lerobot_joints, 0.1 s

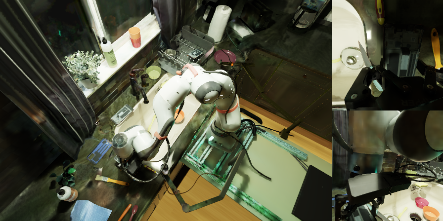R joints 33 25 28 -114 -21 138 70, 534 -314 52, 3 -5 -100, 100 5 2, 78. Camera 652 64 1182, -41 -32 -85, -62 79 0
{"j1.pos": 32.7, "j2.pos": 25.3, "j3.pos": 28.4, "j4.pos": -114.1, "j5.pos": -20.8, "j6.pos": 138.1, "j7.pos": 69.9, "grip.pos": 88}

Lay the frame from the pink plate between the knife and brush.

{"j1.pos": 36.3, "j2.pos": 32.1, "j3.pos": 26.1, "j4.pos": -106.0, "j5.pos": -22.7, "j6.pos": 135.2, "j7.pos": 73.1, "grip.pos": 62}
